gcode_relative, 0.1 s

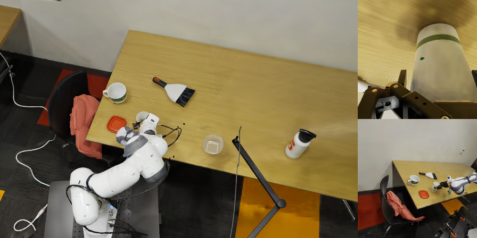R 540 -243 66, 64 12 -76, -19 98 0, 87. Camera -403 -391 1928, 45 -3 -89, -7 -100 0

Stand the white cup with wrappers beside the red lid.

G91 G1 X-8.6 Y-1.8 Z2.6 A0.0 B0.0 C0.0 S87.6
